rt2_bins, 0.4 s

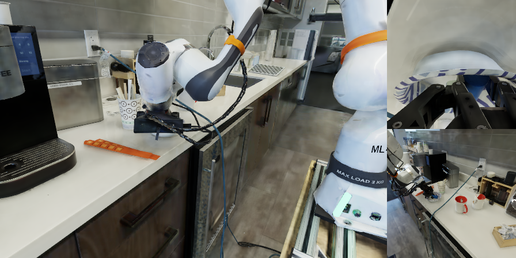R 574 84 18, 38 -48 -79, 79 62 0, 31. Camera 87 641 336, 48 -78 -40, -84 -54 5

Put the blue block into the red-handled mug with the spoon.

0 129 128 127 128 128 128 253
